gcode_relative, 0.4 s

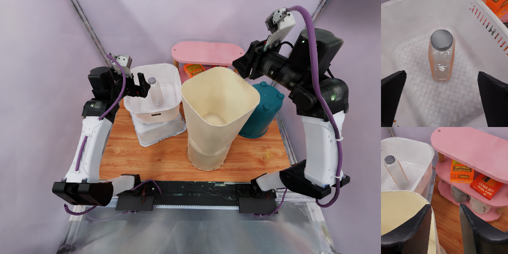R 316 -136 553, 84 53 -12, 53 -85 -4, 35. L 387 255 389, 92 -29 -26, -29 -96 1, 85. Camera -112 11 859, 51 2 -86, 2 -100 -2

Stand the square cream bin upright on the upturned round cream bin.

T1 G91 G1 X6.5 Y-24.1 Z10.6 A0.2 B-2.5 C-0.1 S34.8
T2 G91 G1 X0.0 Y0.0 Z0.0 A0.0 B0.0 C0.0 S85.4
